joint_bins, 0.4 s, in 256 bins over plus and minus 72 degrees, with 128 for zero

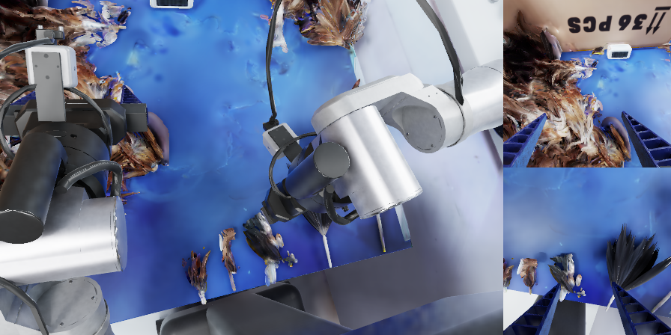R joints -75 -40 74 -124 -73 89 -3, 218 -63 95, 0 0 -100, 23 -97 0, 69. L joints -8 9 7 -138 15 84 92, 437 215 185, 80 -14 -59, -16 -99 1, 103. Camera 182 160 711, 17 -27 -95, -26 -94 22

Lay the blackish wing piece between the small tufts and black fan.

128 126 127 129 126 128 125 172 128 128 128 128 128 128 128 255
